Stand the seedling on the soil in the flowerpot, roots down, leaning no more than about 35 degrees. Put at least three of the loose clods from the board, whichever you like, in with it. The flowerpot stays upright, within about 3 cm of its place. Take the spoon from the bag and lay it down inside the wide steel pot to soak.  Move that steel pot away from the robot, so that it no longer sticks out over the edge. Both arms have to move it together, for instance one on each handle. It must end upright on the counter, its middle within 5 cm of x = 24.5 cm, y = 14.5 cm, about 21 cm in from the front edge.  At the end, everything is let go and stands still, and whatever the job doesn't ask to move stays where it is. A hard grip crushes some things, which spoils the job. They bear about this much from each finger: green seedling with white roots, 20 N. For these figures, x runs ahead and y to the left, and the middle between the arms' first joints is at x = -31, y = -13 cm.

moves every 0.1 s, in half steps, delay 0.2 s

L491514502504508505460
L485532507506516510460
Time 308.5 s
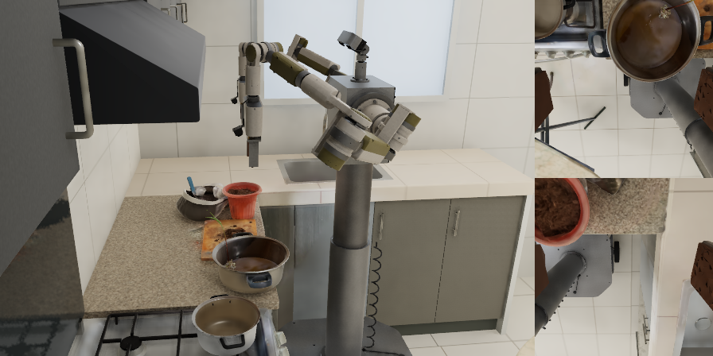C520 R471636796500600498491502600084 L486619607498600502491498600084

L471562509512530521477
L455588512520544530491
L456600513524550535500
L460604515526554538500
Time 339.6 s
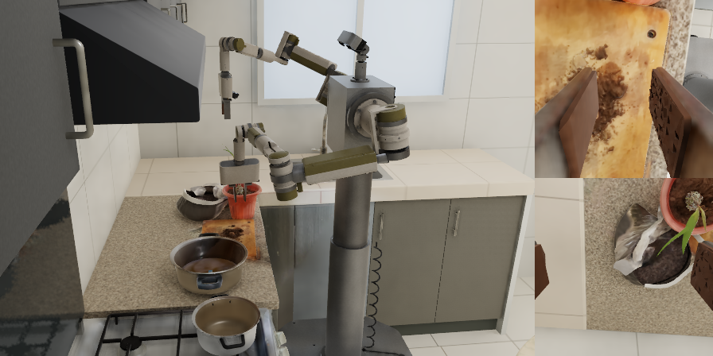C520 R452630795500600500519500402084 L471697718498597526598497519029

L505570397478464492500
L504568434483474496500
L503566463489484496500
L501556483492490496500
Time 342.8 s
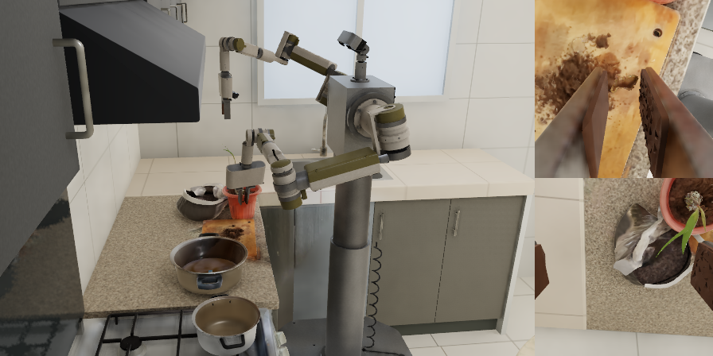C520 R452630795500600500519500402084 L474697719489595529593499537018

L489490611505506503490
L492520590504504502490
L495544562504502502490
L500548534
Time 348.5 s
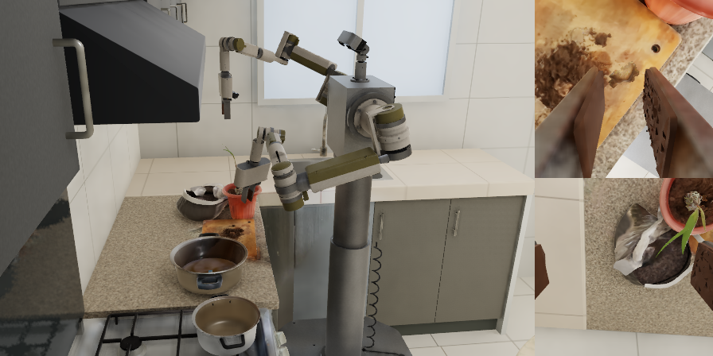C520 R452630795500600500519500402084 L477697723480595524577499564022

L490494610504504505490
L488520586503502503490
L494544565504502502490
L501552536
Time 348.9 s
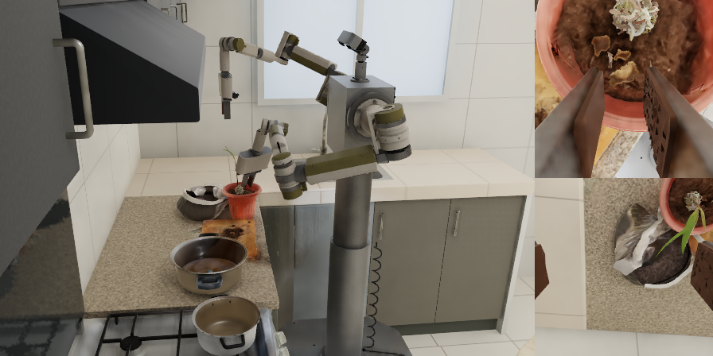C520 R452630795500600500519500402084 L476693746475592531579501561022

L501548507
L501526502
L501508502
hold
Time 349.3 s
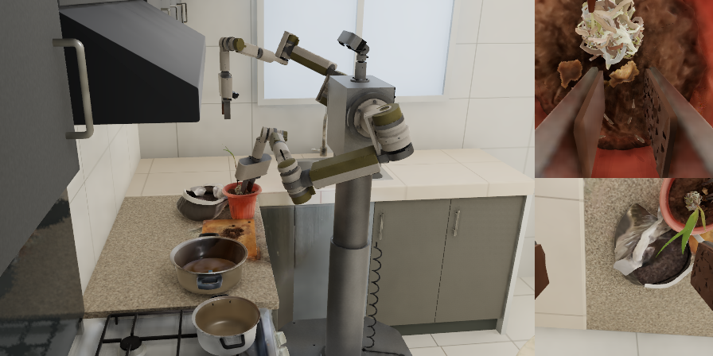C520 R452630795500600500519500402084 L475702752475591532579500561022

hold
hold
hold
L502500499500500500514
L500500500500500500510
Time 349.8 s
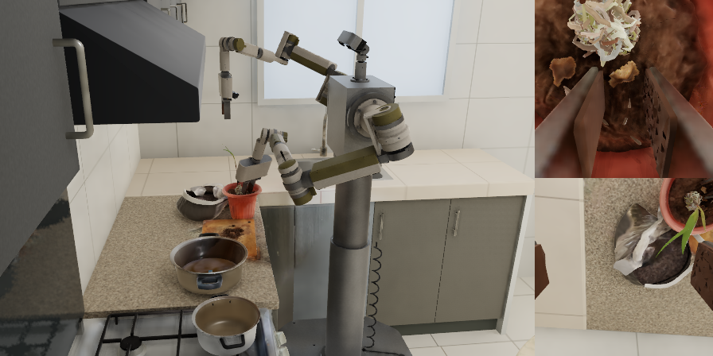C520 R452630795500600500519500402084 L475703753475591532579500561022

L499480498
L502460499
L491442476497500500500
L486430455496500498500
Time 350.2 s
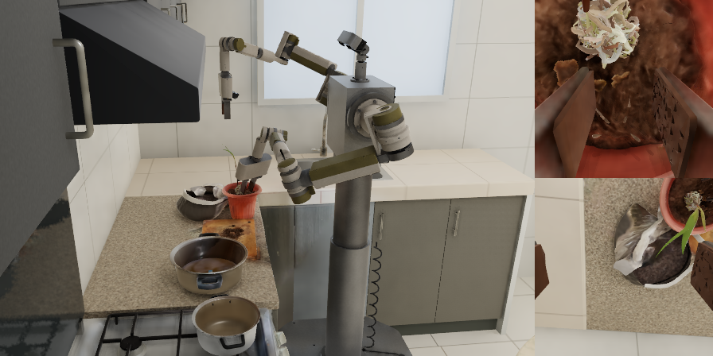C520 R452630795500600500519500402084 L476700753475591533580500560032

L472442414492500496500
L462460383489500493500
L463466375489500493540
L460466372489500493540
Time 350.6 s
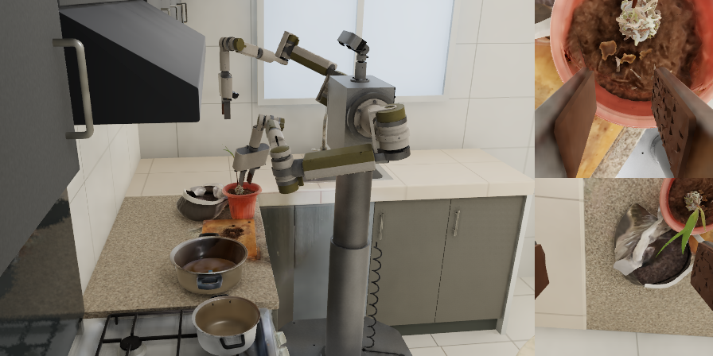C520 R452630795500600500519500402084 L473688740479593529580500560032

L463468372491500492530
L462466373489498493512
L461466376489498493500
L465468381491498492500
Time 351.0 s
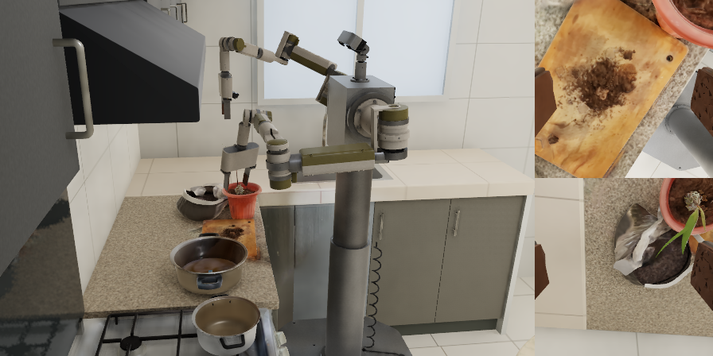C520 R452630795500600500519500402084 L466682716484596522581500559080

L475478414493498495500
L482484444495500497500
L492492475
L498498494
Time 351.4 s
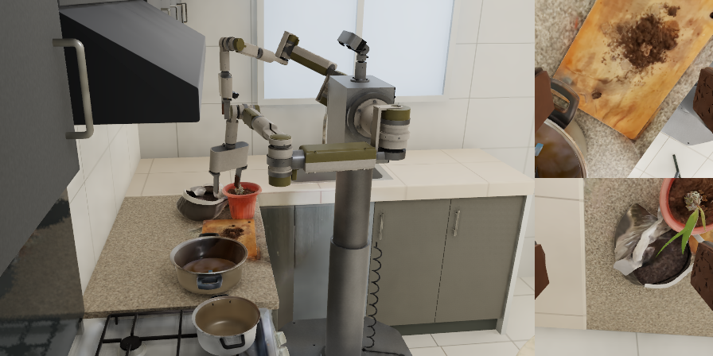C520 R452630795500600500519500402084 L460675691489598515580500559083

hold
hold
hold
hold
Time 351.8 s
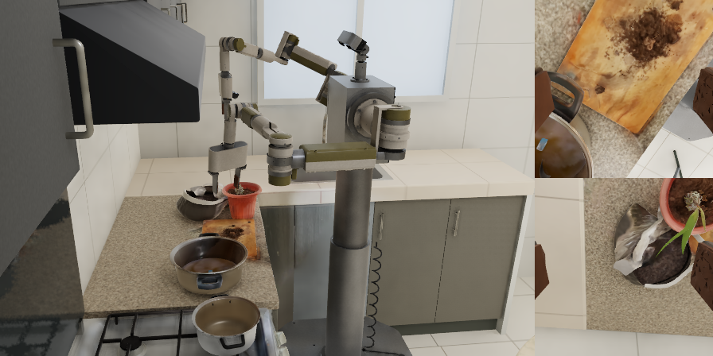C520 R452630795500600500519500402084 L459675690490598514581500559083

hold
hold
hold
hold
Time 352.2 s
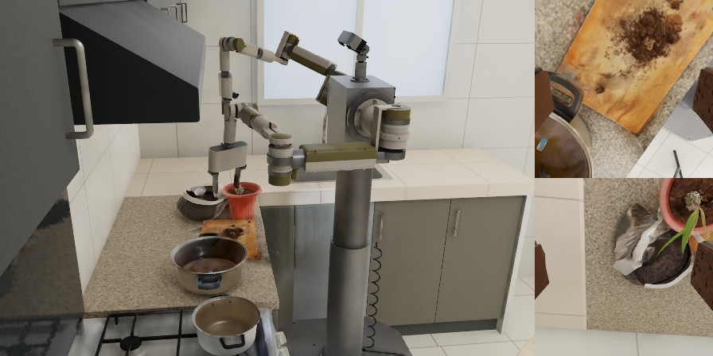C520 R452630795500600500519500402084 L459675690490598514581500559083

hold
hold
hold
hold
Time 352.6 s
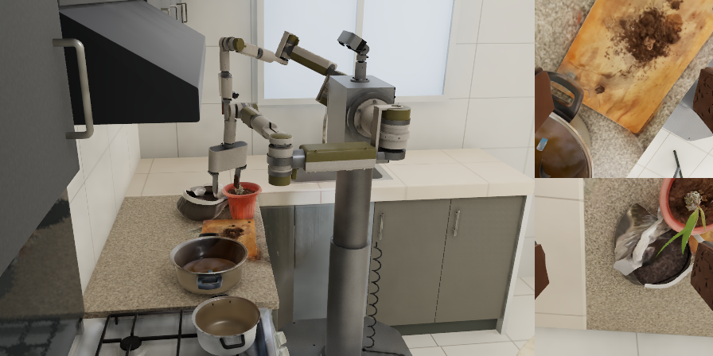C520 R452630795500600500519500402084 L459675690490598514581500559083

hold
hold
hold
hold
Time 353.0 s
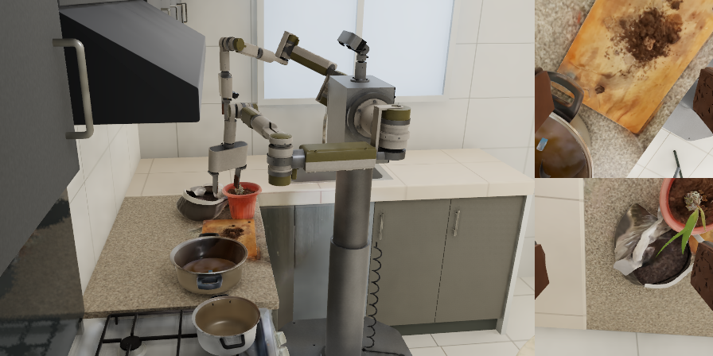C520 R452630795500600500519500402084 L459675690490598514581500559083

done
